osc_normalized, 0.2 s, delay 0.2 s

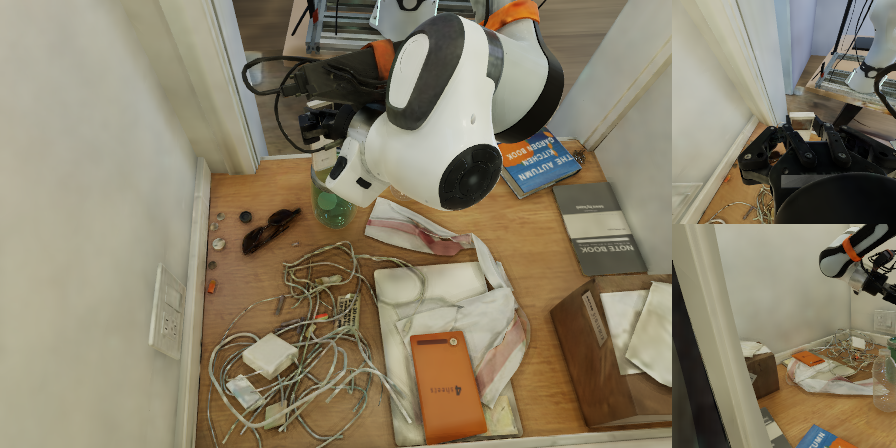R 551 -150 296, -68 -49 -54, -53 84 -11, 43. Camera 1009 -83 815, -45 -5 -89, -10 100 0

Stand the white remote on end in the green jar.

[0.009, 0.013, -0.005, 0.004, 0.019, 0.020, 0.94]
